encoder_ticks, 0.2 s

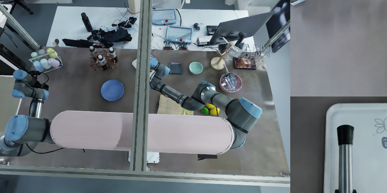R joints 42 -24 42 -55 111 24, 692 0 59, 20 18 -96, 65 -76 0, 24. L joints -93 -81 -92 -99 -135 0, 432 891 196, 5 3 -100, 3 -100 -3, 88. Camera -142 -28 1608, 35 2 -94, 3 -100 -1
2522,1770,2525,1426,3311,2320,24,985,1126,1003,924,515,2045,88

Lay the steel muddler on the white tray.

2525,1783,2504,1439,3314,2305,0,985,1126,1003,924,515,2045,88
